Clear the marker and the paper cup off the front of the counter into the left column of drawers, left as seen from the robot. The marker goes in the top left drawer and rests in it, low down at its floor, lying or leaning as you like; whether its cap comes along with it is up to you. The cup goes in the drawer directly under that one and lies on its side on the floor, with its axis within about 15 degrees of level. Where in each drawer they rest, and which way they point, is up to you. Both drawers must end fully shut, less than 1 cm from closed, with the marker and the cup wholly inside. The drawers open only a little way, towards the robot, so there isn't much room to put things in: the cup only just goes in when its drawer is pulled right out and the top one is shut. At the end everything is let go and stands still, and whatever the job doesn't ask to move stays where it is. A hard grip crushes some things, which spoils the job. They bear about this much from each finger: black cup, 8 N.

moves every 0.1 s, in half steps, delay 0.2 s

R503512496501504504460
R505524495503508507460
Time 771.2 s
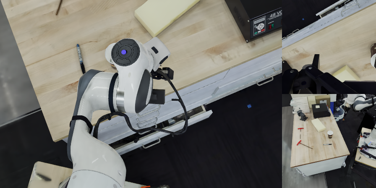C575 R504796345521597512403519511088e464707222

R513560486505518517460
R518592481509528526460
R527626473514540535460
R533648467515548539468
R535658464517552542477
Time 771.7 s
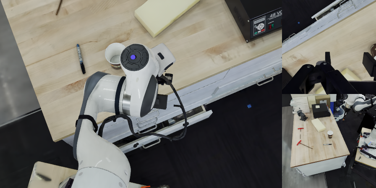C575 R506804343514598512402512519052e465707224

R538660462517552542486
R537660464517552542500
R537658466517550542500
R536660468517550540500
R540660469515548539500
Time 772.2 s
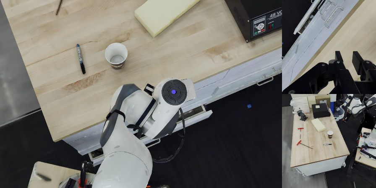C575 R512833335491597521415482549024e472706234

R544664472514548535500e540540680
R547670476512548535500e545560698
R547678486512544533500e555584708
R544684494511540530500e567606708
R542688504510532524500
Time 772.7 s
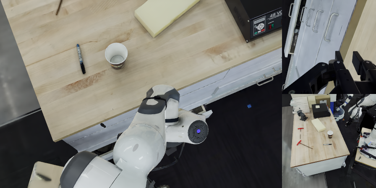C575 R516860328475590536442456569024e480711257

R532686512507524520500
R516686525505516515500
R504686533504512511500
R493688539505508505500
R486690542504504503500
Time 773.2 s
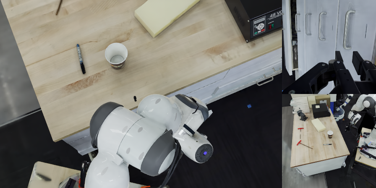C575 R519891326469584545464446576024e491731288

R484682542
R486672542
R493648537
R498624534
R503590527506502499500
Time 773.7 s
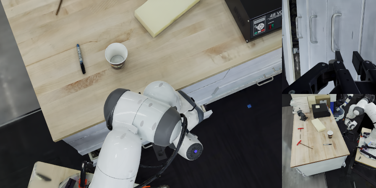C575 R514922332467583545467445577024e496757305

R506562521506502499500
R509534518507502497500
R510514514507504497500
R508504512506504499500
R506498509504504499500
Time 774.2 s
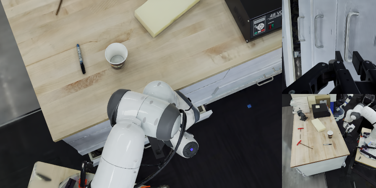C575 R513937335467583545466445577024e497772310

R505498507
R505498505e520498492
R504498503e518498491
R504498501
R504498499
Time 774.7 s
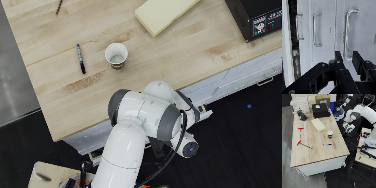C575 R513937336468583546467444576024e498772310

hold
hold
hold
hold
hold
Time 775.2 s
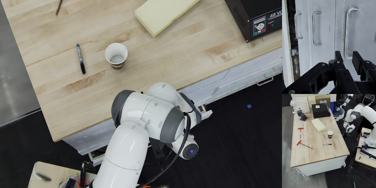C575 R514937336468582548468443576024e500772309

hold
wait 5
R493506503
R491512506
R485526517
R481540527
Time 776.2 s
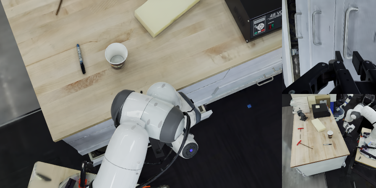C575 R514937336469582547467444576024e500772309

R482550529
R485558528
R490558522
R492556519
R497548514
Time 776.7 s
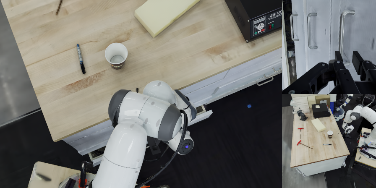C575 R510940340468582547467444576024e498775310

R500540512
R502532509
R505526507
R505524505
R504522503
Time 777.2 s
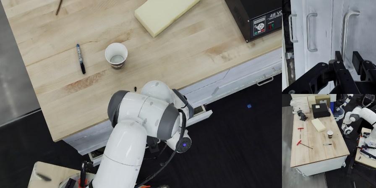C575 R509944342469582547466444575024e497779311

R504522501500502502476
R502520500500502502476
R502518500500502502479
R502514502500502502489
R501510504500500502492
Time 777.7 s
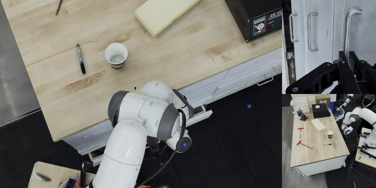C575 R509946342469583547466444576010e497780311

R501510504500500502492
R501510504500500502492
R501510504
R501510504
R501510504
R501510504
R505510497
R508510489
R518508467
R529508444
R543506412
R557504382
R564502363
R568500352
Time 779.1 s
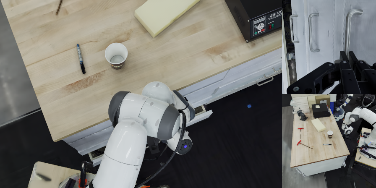C575 R510946340468582548468443576008e498781311

R563500367
R553498388
R542498414
R532496437
R525496456
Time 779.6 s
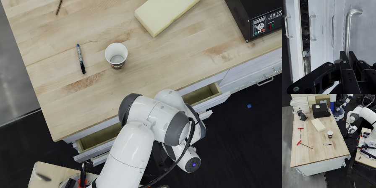C575 R518946322468582547468444576008e505781308

R518496467
R515496472
R515496474
R515496474
R515496474
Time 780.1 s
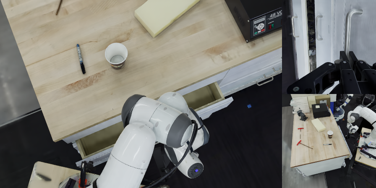C575 R520946318469583547468445577008e507781307

R515496474
R515496476
R514496480
R510496488
R510496488
R508496487
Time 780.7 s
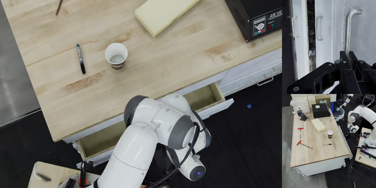C575 R521946316467582548468443576008e508781306

R510496488
R510496488
R510496488
R510496488
R510496488
R510496488
R508496487
R510496488498500498516
R510496488498500498516
R508496487498500498515
R501494496500500498507
R491494502
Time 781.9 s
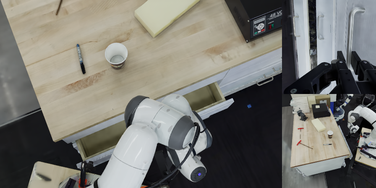C575 R522946315468582547468444576021e509782306

R491496502
R491496502
R491496502
R491496502
R491496502
R491496502
R491488502
R491482502
R493460505498502502500
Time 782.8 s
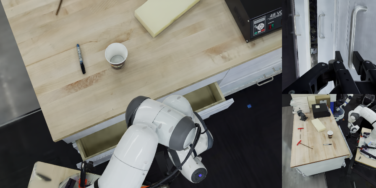C575 R523946314468582547467444576024e509781305

R494438511
R489392524496512509500
R484352532491522517500
R477316536485532524500
R472290540483540527500
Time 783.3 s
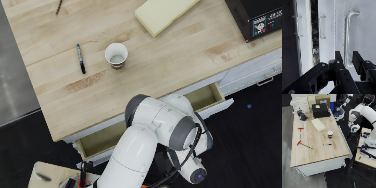C575 R522939312469583546470446579024e508773304

R464276540480542531500
R459272537480544531500
R456274539480546531500
R454278538480546531500
R448292551482546531500
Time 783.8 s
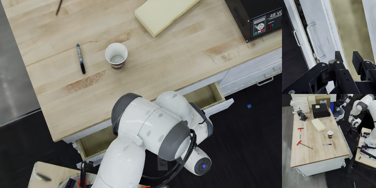C575 R520906316468585543498454589024e500742294

R442304562482546531500
R432326583482544531540
R425346598482542531540
R414374622482542529540
R407396637480540529540
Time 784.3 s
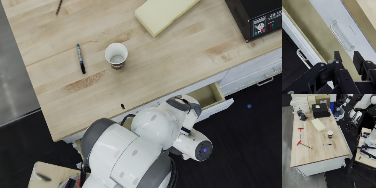C575 R513873325465584541529468590031e486717273

R400420654478538529540
R397434670479538527534
R405446671479536525525
R410456666479534525517
R426468645482528521508
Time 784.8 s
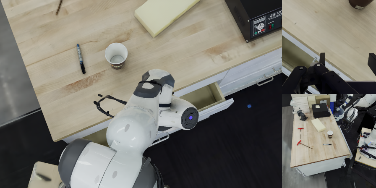C575 R497856348462583541554484582076e477712264

R438480627482524519500
R455492597485518514500
R464498575488512512500
R474502552492508509500
R479504537493504507500
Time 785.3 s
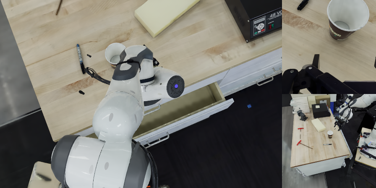C575 R486849369460582541568496574088e474714269

R480504529495502505500
R481502527495502505500
R481500527495502505500
R481500527495502505500
R481502523495500505500
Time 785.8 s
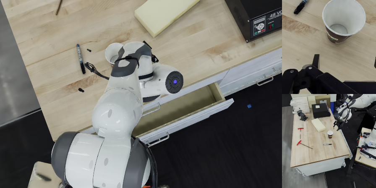C575 R485849371460582541569497572088e473715271

R485502515
R491502506
hold
R501498496
R503496496
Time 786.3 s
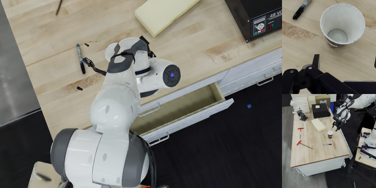C575 R483850375460582539570500572088e473716273

R503496496
R500496498
R498496498
R498496498
R498496498
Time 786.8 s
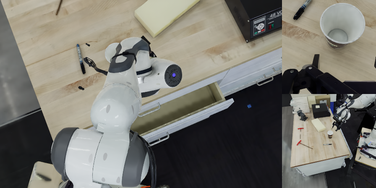C575 R483850375459582539570501572088e473716274

R498496498
R498496498
R496502501
R493508503
R484524511
R476542520
R468562531
R464578542
R467578547
R470574549503502496500
R477560549503504494500
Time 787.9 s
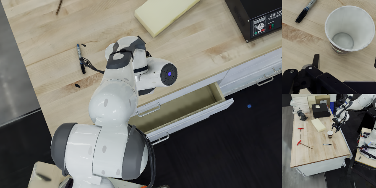C575 R478855377456582538568503573088e472719278

R479548547503504494500
R484538542503504494500
R487532536503504494500
R493526529503506494500
R496524522503506494500
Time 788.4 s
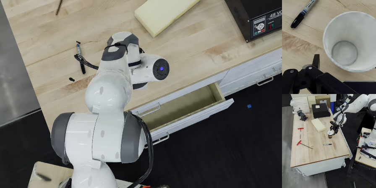C575 R472862383456582537567503574088e470724286

R499522516503506496500
R502520513503506496500
R504518511503506496500
R502516511503506496500
R502516511503506496500
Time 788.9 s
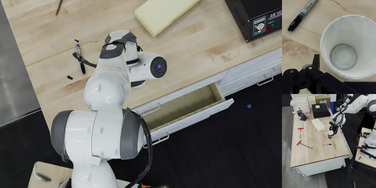C575 R471863385456582537567502574088e469725288

R502516509503504496500
R501512504
R502508502
hold
hold
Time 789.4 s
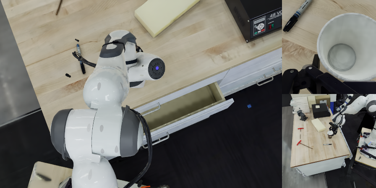C575 R471866386458582539569501572088e469727289

R500496500
R500496500
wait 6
R500498498500500500494
R500498498500500500494
R500498498500500500494
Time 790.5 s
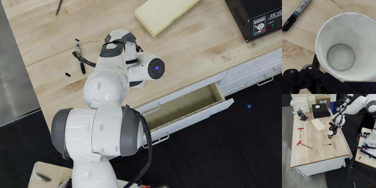C575 R471866386459582540569500572088e469727289

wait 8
R498498498
R498496500
R496494501
R493490503
R493488503
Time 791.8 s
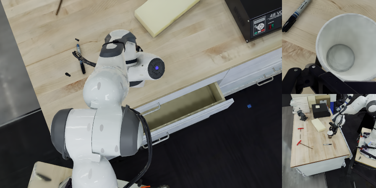C575 R471865387459582540569500572082e469727289

R492486500
R494486499
R494484497
R494484497
R497484495
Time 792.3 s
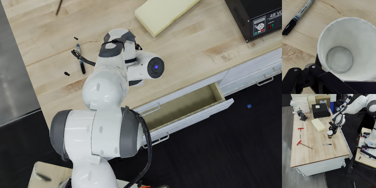C575 R470863388458581541569499572082e469726288

R497480495
R497478493494500499500
R497460493494500499500
R498442491
R498440491
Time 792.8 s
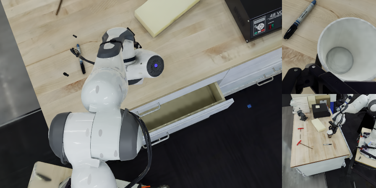C575 R470859388458581542569499572082e469724286

R498444489
R496464487
R497484485494500501500
R496498487494500501500
R496504487494498501500
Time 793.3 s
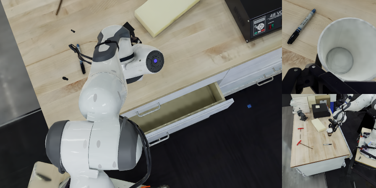C575 R470850389459581542570498572082e468720281

R498506491494498501500
R497504493494498501500
R497502495
R496500497
hold
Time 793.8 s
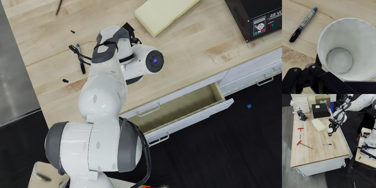C575 R470850388460582541570499572082e468719280

hold
hold
hold
hold
hold
